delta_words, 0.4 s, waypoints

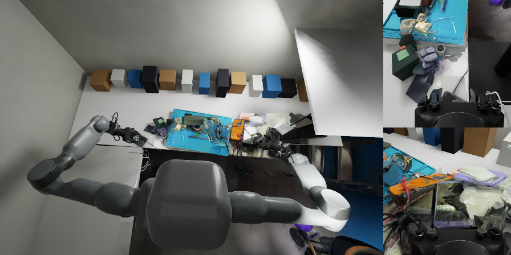R 478 1170 336, -41 65 65, 85 0 53, 82. L -375 1137 327, 55 84 -3, -5 -1 -100, 58. Camera 1257, 0 94 34, 100 0 0

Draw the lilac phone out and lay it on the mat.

R right 1 down 1 near 1 close 50 L right 0 tipaway 0 open 1
